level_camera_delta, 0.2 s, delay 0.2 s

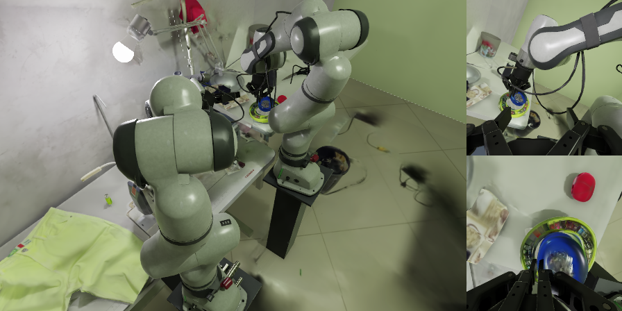R 120 910 1155, 1 100 -1, 94 -1 -35, 7. L -9 702 925, 75 25 61, 65 -49 -59, 88. Camera 1064, 0 75 66, 100 0 0

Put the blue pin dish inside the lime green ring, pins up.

R498516501500500500493 L500500500500500500501
